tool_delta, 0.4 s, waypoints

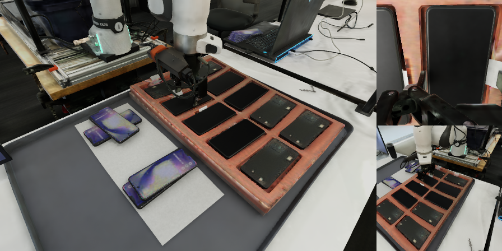R 2 423 566, -3 100 -3, -64 0 76, 87. Camera 466, 1 69 72, 100 -2 0

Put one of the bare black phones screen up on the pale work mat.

R500494507500499502501
